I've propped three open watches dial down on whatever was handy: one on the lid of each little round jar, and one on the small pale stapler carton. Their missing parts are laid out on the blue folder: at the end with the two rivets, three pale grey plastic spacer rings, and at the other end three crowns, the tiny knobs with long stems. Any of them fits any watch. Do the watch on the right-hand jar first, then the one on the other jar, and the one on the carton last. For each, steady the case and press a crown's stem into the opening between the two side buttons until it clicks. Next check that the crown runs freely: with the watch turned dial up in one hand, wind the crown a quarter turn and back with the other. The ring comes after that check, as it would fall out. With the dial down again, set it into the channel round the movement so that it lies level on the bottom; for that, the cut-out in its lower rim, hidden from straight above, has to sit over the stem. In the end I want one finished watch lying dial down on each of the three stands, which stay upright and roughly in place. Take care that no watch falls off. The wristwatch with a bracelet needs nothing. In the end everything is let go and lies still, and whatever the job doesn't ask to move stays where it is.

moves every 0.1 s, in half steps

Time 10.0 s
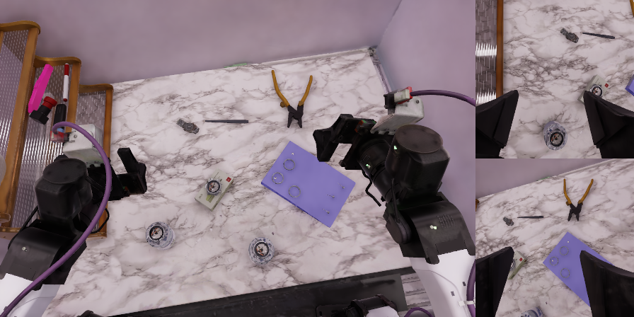C567 R546644326478538590594532510085 L433658315503551586599486505085

R502508499501496497460 L512504496503504501492
R504516495498494494460 L525510490506508501492
R508532490498486487460 L548520481511514502494
R510540486501480480481 L569514474521520502500
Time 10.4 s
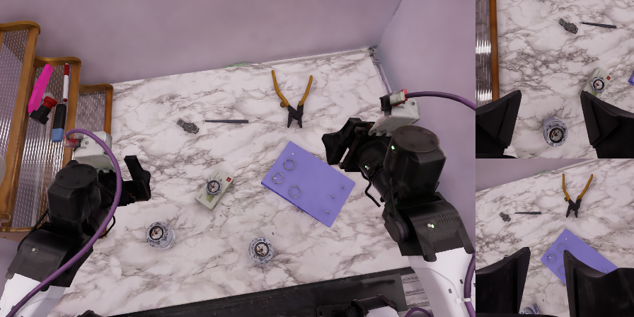C567 R547647326477541588595530511043 L436663313505553584599488502078

R510538483502478479486 L567498478526520502500
R507534483505474479495 L566490483529518500500
R506528484508470480500 L564488487530516498500
R506530484510470479500 L572498484530518498500
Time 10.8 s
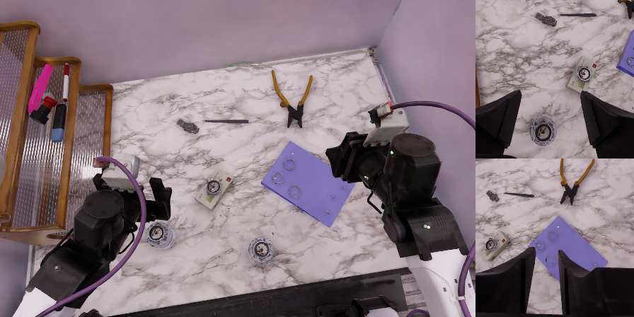C567 R549658322472548583596521520029 L449669306517548586598489486078

R506534484511466478500 L574502480530520498500
R504534485511464478500 L575496482531518496500
R505532487514464478500 L574492483531518496500
R504534488515464480500 L576490484530516494500
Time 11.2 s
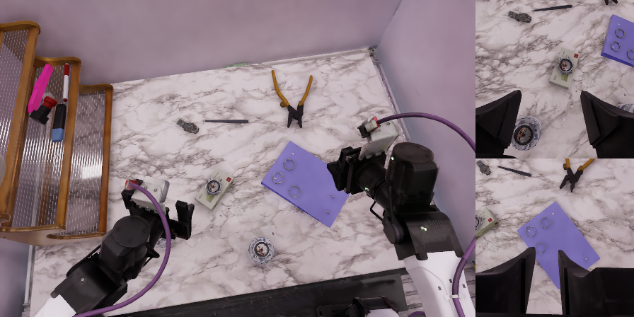C567 R551668319466553578594512533029 L462676300529542586596492472078

R503536486516462481500 L578492483527516493500
R503536486516462481500 L576494484525514495500
R504538488517460483500 L578500483523514494500
R503540486517458486500 L577504481521512495500
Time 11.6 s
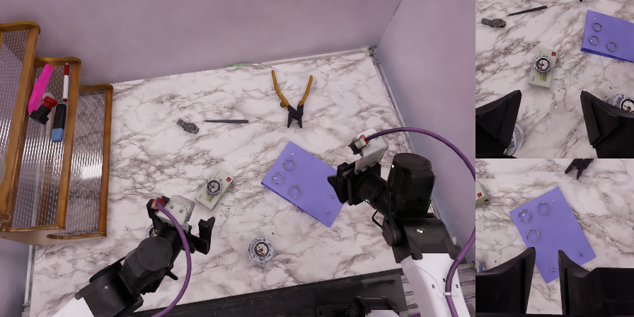C567 R553678316459556572588504547029 L474680295539536585592494460078

R503544486517458486500 L577504478521512495500
R501548484516456489500 L580502479520510494500
R501554484518456490500 L580502479518510495500
R503558483517456493500 L578502480518508495500
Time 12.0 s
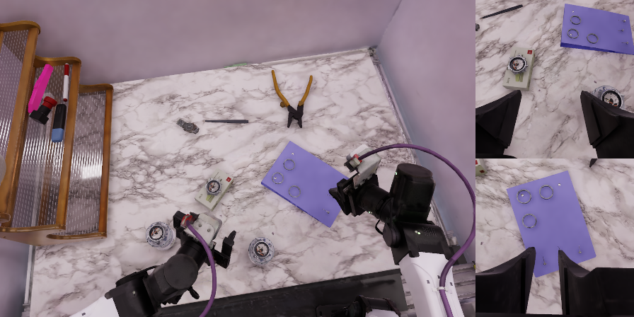C567 R555687312452557567581499559029 L485684290546534582588497452078

R503566483515456497500 L577502478517508493500
R502568482513456501500 L578504475517506493500
R500566483515458504500 L576504477516506491500
R495540489515466504500 L554494487516502491500
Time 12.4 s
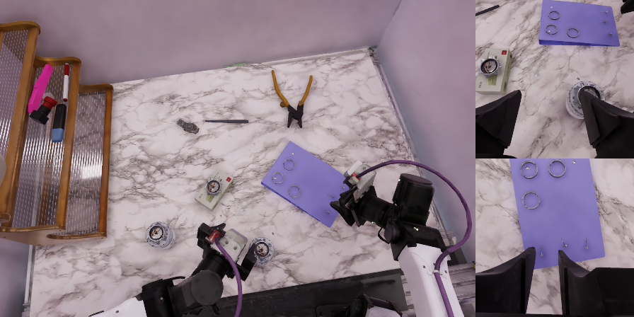C567 R559702308442558557570499572029 L498691284552532579583501445078

R492530491516472509500 L549486490515500490500
R491522494515476511500 L544476494515498487500
R494528492512478514500 L548480489514498488500
R495528489509480513500 L546482490512500489500
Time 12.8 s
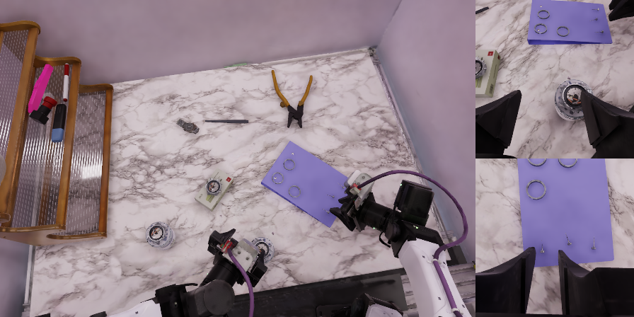C567 R559707307437555554564499577029 L503694281553529579582503444078

R492520491511482512500 L543474495511498488500
R491512494510484510500 L540466499510498486500
R489502495508488509500 L534460503510498486500
R491502497507490510500 L533460502510498486500
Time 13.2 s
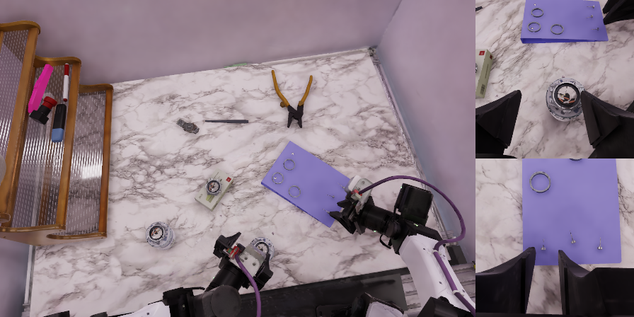C567 R560712305432553551560499580029 L506696280554528579582504443078

R492502496506492513500 L533462502508498487500
R493506493505492514500 L535466498508498487500
R492510491505492514500 L537468497508498487500
R490504492504492512500 L535468498508498487500
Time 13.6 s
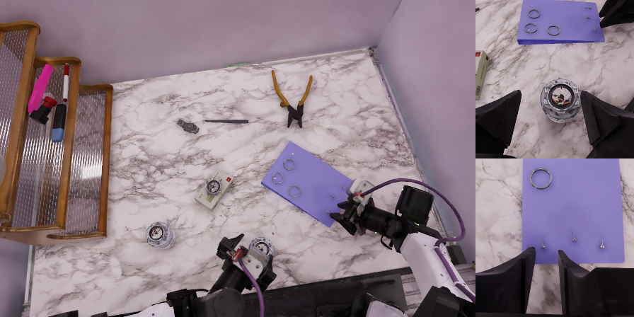C567 R561714305431551550559500581029 L508697279555527579581504442078

R488498494505494511500 L530464501508498487500
R488494496505494511500 L525460505506498488500
R488492496504496509500 L522458504506496488500
R489490498504496509500 L521460505506496488500
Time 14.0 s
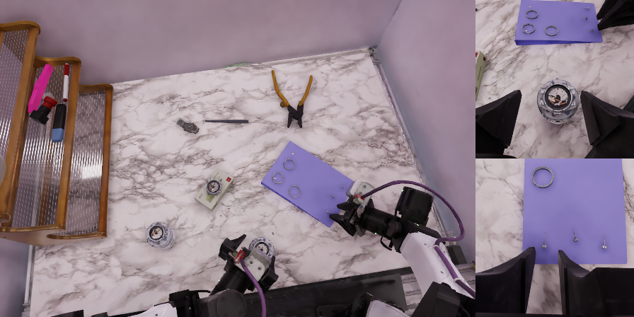C567 R560715305430550550558500582029 L509697278555527579582503442078

R489492498504496509500 L521462505506496488500
R491492497503496508500 L517470503506498491500
R493496497502498506500 L509482503504498495500
R496498498 L503494501
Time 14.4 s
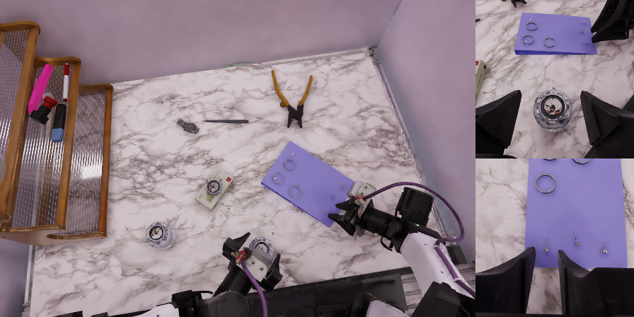C567 R559714304427547550557500582029 L511692279555522581582501443078

hold
hold
hold
hold
R498504501497500499492 L501506502
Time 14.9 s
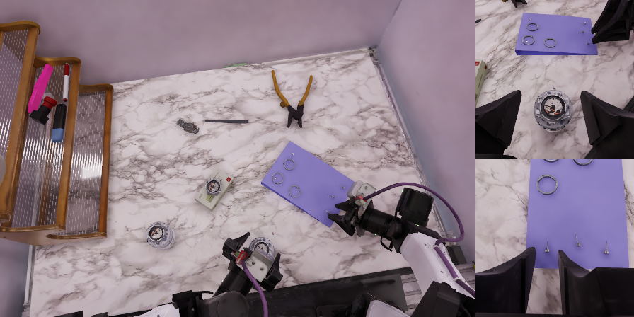C567 R559713304427546550556501583028 L511692279555522581583501444078

R496506501497500499492 L502510503500502500500
R492512503497502499494 L506522505500506500500
R492516506 L507528507500508500500
R492514506 L505526507500508500500
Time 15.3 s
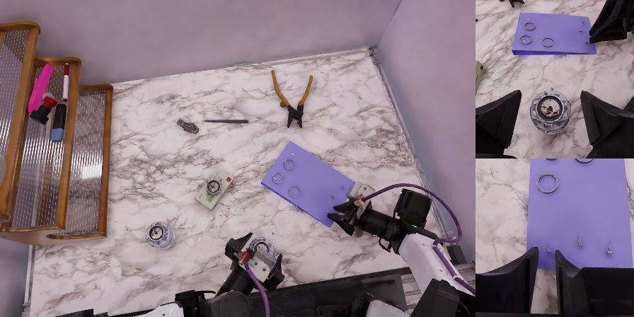C567 R558715304427546550557502582021 L513694279556521580582502442078

R494514509 L499526503498506501500
R497512509 L493526505
R497514507501504497500 L491528504
R498516504 L489536505
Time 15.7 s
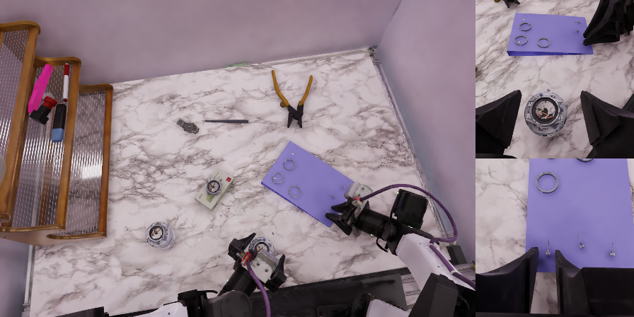C567 R558717304427546550557502582021 L515696279557520579581501441078

R499514506 L486538505
R501510509 L483534504
R501508509 L483532504
R499508506 L483530504
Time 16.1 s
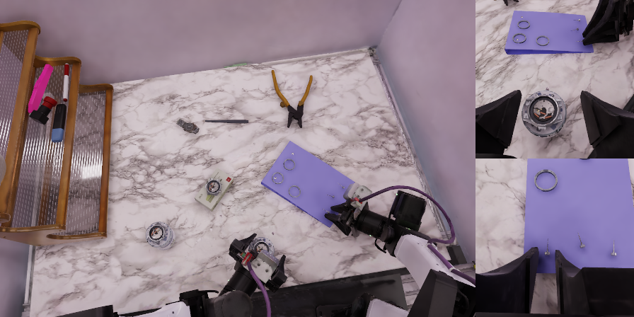C567 R558718305427545551558501582021 L515697279557520579581501441078

R499506503 L483528504
R499506503 L481526504498504504500
R499506503 L481524504496504505500
R499506503 L481524504496502505500
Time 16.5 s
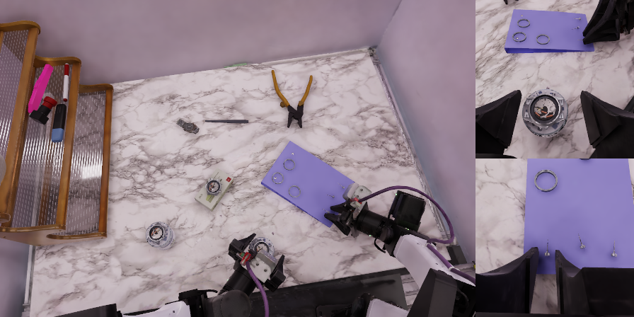C567 R557718305427545551558501582021 L514699279558520579581501441078

R501504502 L485518503
R503504501 L493510500
R503504501 L496506498
hold
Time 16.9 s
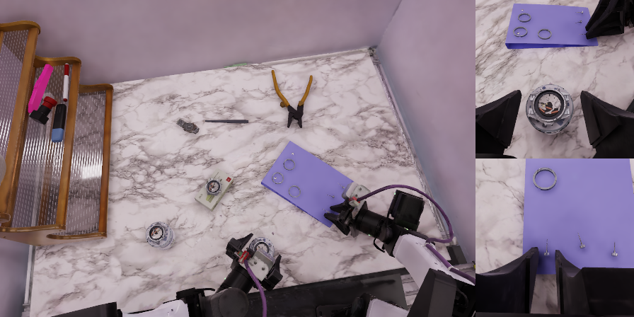C567 R557719305428547551558501581021 L513701279558522578580502440078

hold
hold
hold
R500498500500500500480 L498498501500500500460
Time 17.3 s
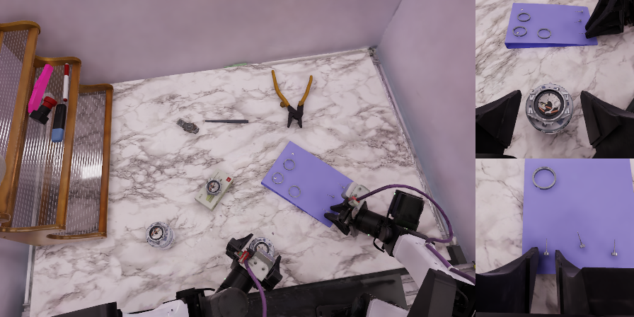C567 R558719305428547551559501581017 L513701279558522578580502440072

R500498500500500500480 L498498501500500500460
R500498500500500500488 L498498501500500500460
L500498500500500500460
L500498500500500500460
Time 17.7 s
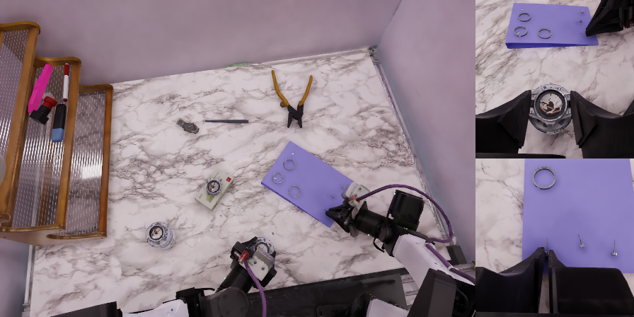C567 R558719305428547551559501581005 L513701280558522578580502440049

L500498500500500500460
R500494500 L500490500
R500490500 L500482500
R500480500502498499496 L505468504500506500490
R498468501 L510454510501510497490
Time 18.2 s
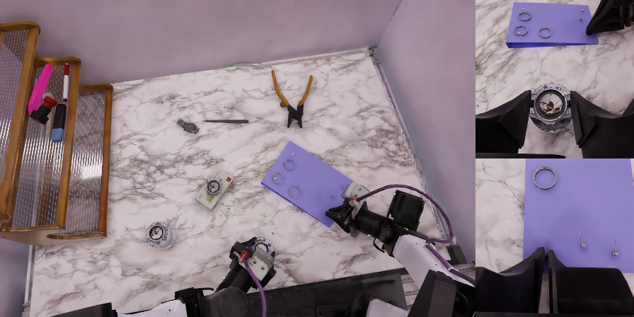C567 R557719305428547551559501581005 L513701279558523578580502440049

R498458504511496495496 L523454523501524497490
R500450510519492492496 L538460534503536498490
R500448514528490488496 L552470540503548498490
R500450514533486484496 L564472541505558497490
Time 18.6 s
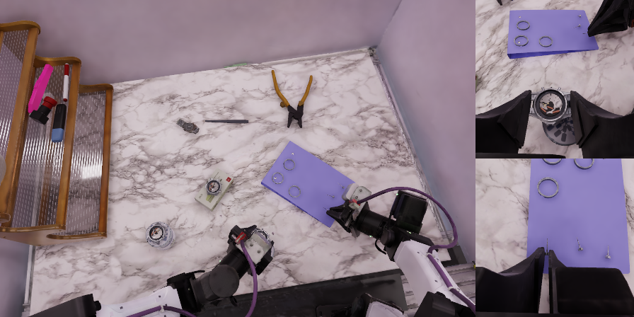C567 R557714304428546552557496582005 L512698286565524572574501433049

R497452514537484484496 L575474535505566497490
R496454512539482483496 L579480533506570498490
R495454511539482483496 L581480529508574497490
R491456508540480484496 L577480527507574495490
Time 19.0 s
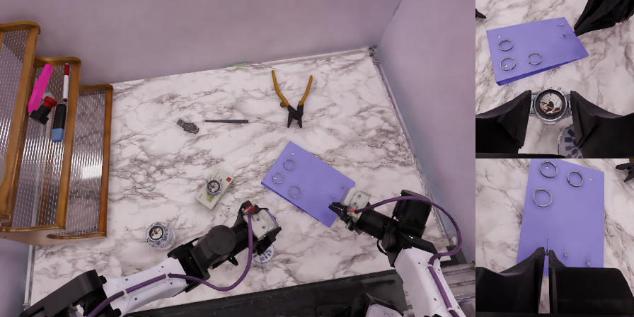C567 R557707307429543556550475583005 L520697296583524551553499415049

R490458507540480484496 L574482526507576495490
R489460505539480485496 L570484524506576498490
R486460505539480485496 L568486524506576498490
R485460503540478487496 L564488522506576498490
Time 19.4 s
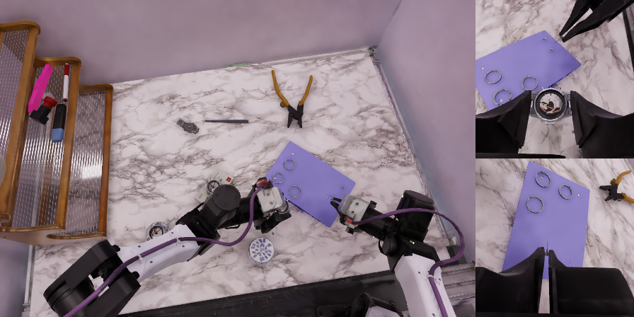C567 R557702308429540558542457580005 L528695304594523524525499403049

R482462503540478487496 L558492521504574499490
R483464504538480488496 L552500520503572501490
R485472503530484491496 L538502505503556501490
R483474507524486493496 L529506500501552502490
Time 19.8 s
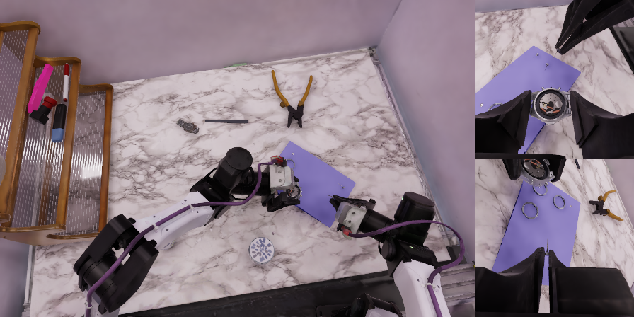C567 R555699308427536558533444576005 L535693311598521499499501400049

R480478509521490495496 L524508496499546503490
R477482509517490496496 L527502503500544500490
R484484509515494497496 L518504505500534500490
R490486510511498498496 L512510499498530501490
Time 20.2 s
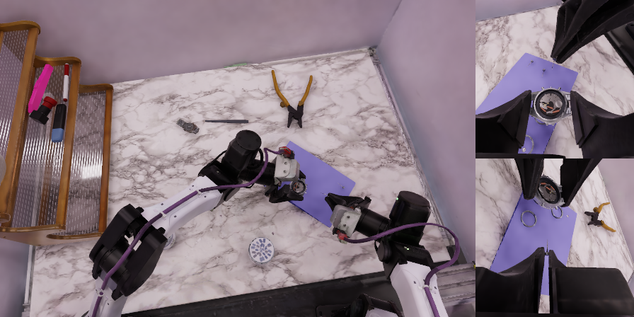C567 R552697309425534557528439574005 L538693313596521485484502401049

R492490510507500500496 L511510498498526501490
R491494508 L514506500498526501490
R492494510 L514506503500526500490
R497496509 L508506502498522501490
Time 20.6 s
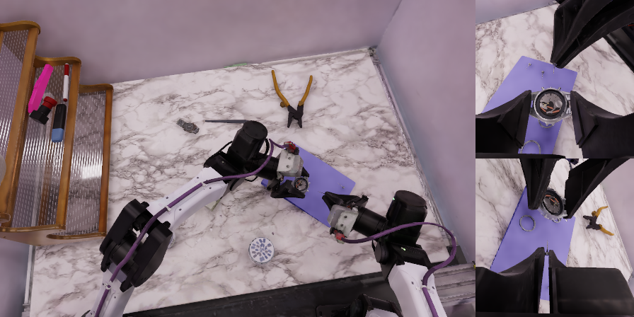C567 R550696310424533556528438573005 L540693314594522475474502403049

R497496509 L506508498497520499490
R497496509 L505508497496520501490
R496498508 L504506495497516499490
R497498507 L504506495497514499490
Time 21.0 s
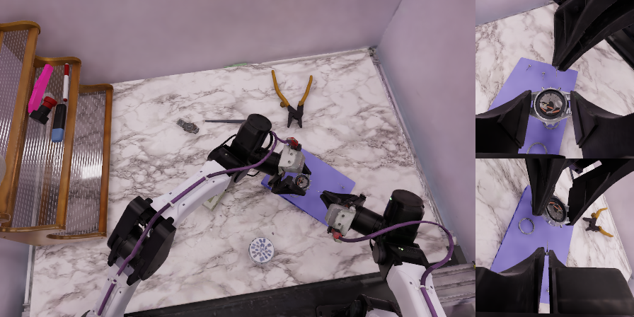C567 R549696310424533556528438573005 L540693315593522470469502405049

R502498506 L500506490497510499490
R503498508 L503504491499510498490
R503498505 L505502494498508497490
R503498505 L504502495498508497490
